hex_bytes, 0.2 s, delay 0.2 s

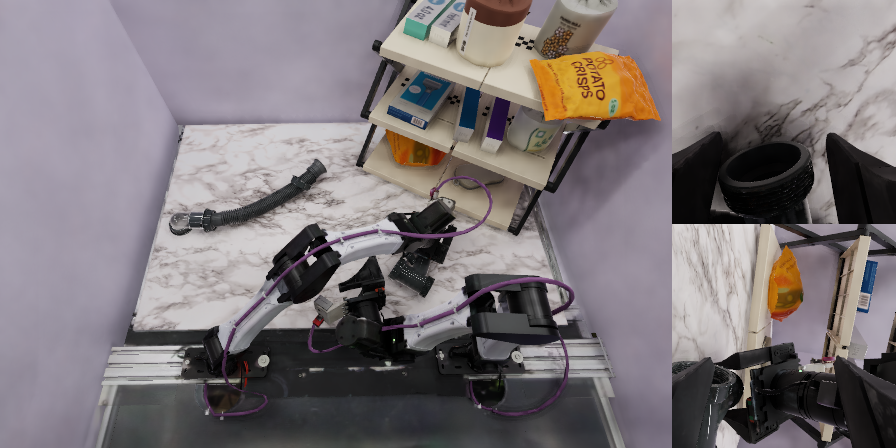R 79 824 342, -18 18 97, -8 -98 17, 86. L 253 914 444, 50 77 39, 80 -24 -55, 68. Camera 940, 0 87 50, 100 0 0

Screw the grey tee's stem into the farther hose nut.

8008008008008008000007FC7F08028D380E82431A
